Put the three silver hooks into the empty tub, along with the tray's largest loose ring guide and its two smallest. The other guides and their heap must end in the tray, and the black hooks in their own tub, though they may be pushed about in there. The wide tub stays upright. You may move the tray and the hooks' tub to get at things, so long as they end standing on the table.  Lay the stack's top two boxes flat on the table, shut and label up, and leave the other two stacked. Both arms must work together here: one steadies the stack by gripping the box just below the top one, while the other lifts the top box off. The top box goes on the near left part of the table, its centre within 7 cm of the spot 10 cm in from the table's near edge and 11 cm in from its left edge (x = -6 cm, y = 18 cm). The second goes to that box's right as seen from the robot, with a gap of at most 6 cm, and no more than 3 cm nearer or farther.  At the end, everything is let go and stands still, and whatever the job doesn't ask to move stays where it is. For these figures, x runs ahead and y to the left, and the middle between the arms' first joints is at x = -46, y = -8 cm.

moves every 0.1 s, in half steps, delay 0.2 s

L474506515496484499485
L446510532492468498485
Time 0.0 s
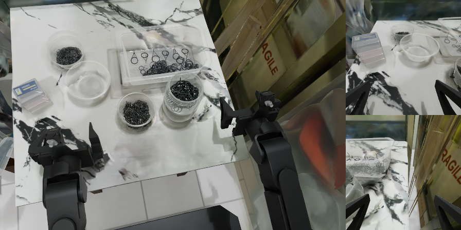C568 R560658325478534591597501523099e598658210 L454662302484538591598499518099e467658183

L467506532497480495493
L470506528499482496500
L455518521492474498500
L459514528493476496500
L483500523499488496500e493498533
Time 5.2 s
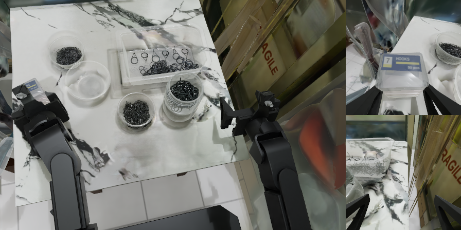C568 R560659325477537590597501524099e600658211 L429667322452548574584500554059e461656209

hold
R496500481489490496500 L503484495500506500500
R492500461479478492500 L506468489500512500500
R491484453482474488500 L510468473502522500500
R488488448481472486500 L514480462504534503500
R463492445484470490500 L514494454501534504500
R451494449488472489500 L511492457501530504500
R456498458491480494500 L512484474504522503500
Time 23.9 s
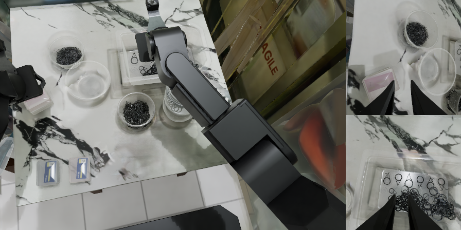C568 R503654357486584553597500526019e566628281 L436658333516583553591467525024e411609232

R519498514503500495500 L485506550489480502500
R514500509 L494500546491482502500
R506504501 L480510539487478503500
R504504501 L483510543489478502500
R504502501 L491502533494486501500e535494540
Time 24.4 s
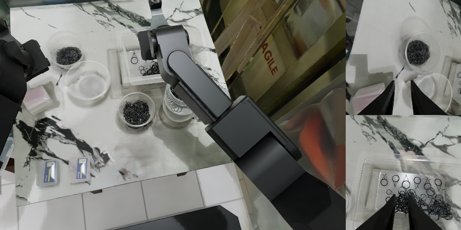C568 R505654359487583553597499525019e567626282 L432660344505589546584472546024e420607246

Re510488512 L490514518496490501500
Re510488512 L487520512496490499500
R501496504 L490522508496492499500
L496512511498494500500
L496508511
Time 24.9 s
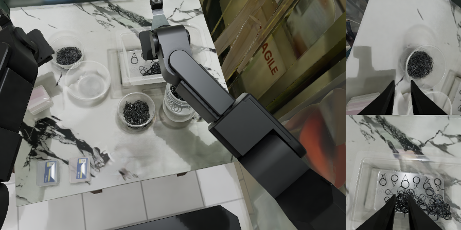C568 R506654359487584553597499525019e569625283 L432663350500591542581475553024e427606255

L496508511498494500500
L494510509498494502500
L496510507498496500500
Re506490509 L495506503
Re507490508 L491502502
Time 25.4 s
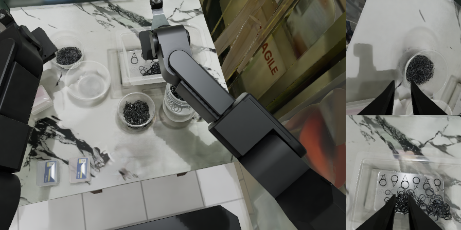C568 R505654359487584553597500525019e569625284 L433665352500591541579475556024e430606258

R507496504 L493498503
R504500501 L496496501
hold
hold
L500496502
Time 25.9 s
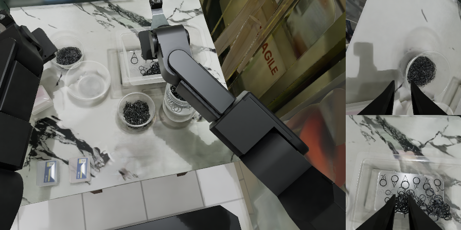C568 R505654359487584553597499525019e569624285 L432666352499591540579476556024e431605258

hold
hold
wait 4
L501510504
L503518507
L505524505
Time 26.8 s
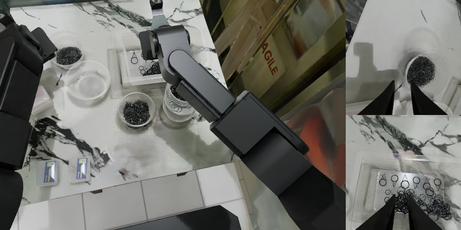C568 R505654359487584553597499524019e569624285 L432666353499591541579476556024e431605259

L504518501
L500516500
L500516502
L502518502
L504518503
